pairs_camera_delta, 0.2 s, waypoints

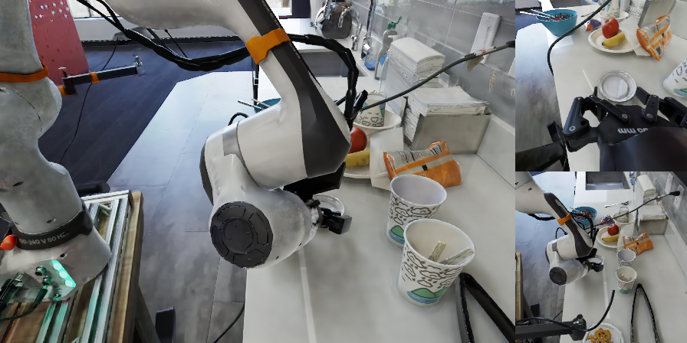R 116 78 636, 39 4 92, 89 23 -38, 89. Camera 446, -4 -83 -55

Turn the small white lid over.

position x=+11 y=+5 z=+10 rotation rx=-0.8 ry=-0.6 rz=-0.9 grip=+1
